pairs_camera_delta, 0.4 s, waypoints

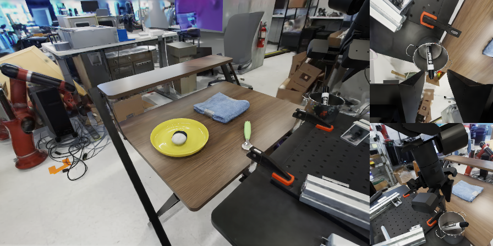R 428 -132 510, 11 65 75, -89 -27 36, 37. Camera 371, -4 -83 -56

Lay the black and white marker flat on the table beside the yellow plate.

position x=+18 y=+17 z=+24 rotation rx=-1.4 ry=-1.0 rz=-3.1 grip=+1
